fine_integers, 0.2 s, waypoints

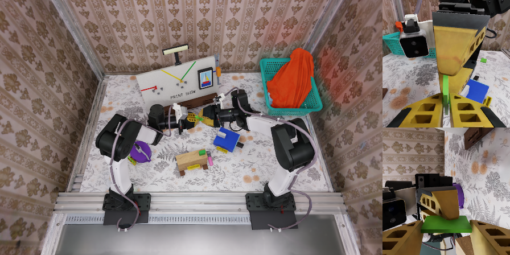R 333 -22 156, 8 95 -30, 3 -30 -95, 45. L 332 2 145, 16 -99 -6, -99 -16 3, 4. Camera -165 4 949, 49 2 -87, 0 -100 -3
33269,-2241,15566,-18717,286,-921,4515,33169,172,14485,13866,-11450,12731,355

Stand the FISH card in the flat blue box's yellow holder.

33269,-2241,15566,-18723,295,-908,3770,33160,168,14487,13870,-11437,12724,0
